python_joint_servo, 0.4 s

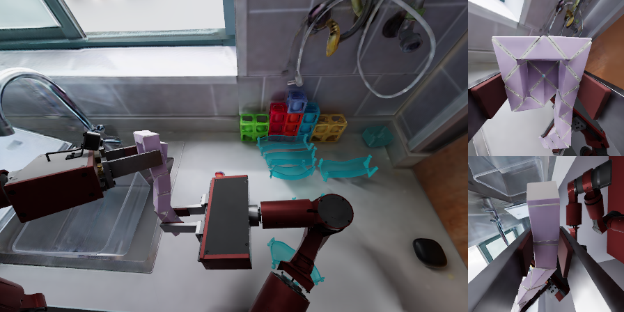R joints 139 -122 -42 -81 37 127 114, 448 -34 179, -6 99 -8, -96 -4 28, 24. L joints -121 -118 127 -121 -9 94 -31, 532 -3 272, 54 -76 -36, -55 -64 53, 66. Camera 360 -178 542, 53 8 -84, 6 -100 -6
right.servo_j([2.426, -2.123, -0.734, -1.406, 0.653, 2.218, 1.983])
right.gripper.move(0.024)
left.servo_j([-2.120, -2.051, 2.209, -2.120, -0.162, 1.632, -0.545])
left.gripper.move(0.066)

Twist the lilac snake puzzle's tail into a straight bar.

right.servo_j([2.425, -2.132, -0.824, -1.620, 0.388, 2.184, 2.293])
right.gripper.move(0.000)
left.servo_j([-2.040, -2.122, 2.393, -2.037, 0.264, 1.645, -0.722])
left.gripper.move(0.055)
